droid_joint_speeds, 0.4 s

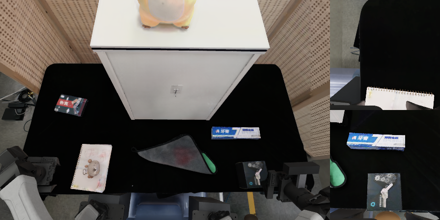R joints -59 73 76 -77 -30 -61, 163 -417 191, 55 7 -83, 11 -99 -1, 74. L joints 50 75 62 -65 -12 -43, 138 427 116, -3 29 -96, 100 8 -1, 74. Camera 149 -8 901, 37 1 -93, 7 -100 1

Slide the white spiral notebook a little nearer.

done
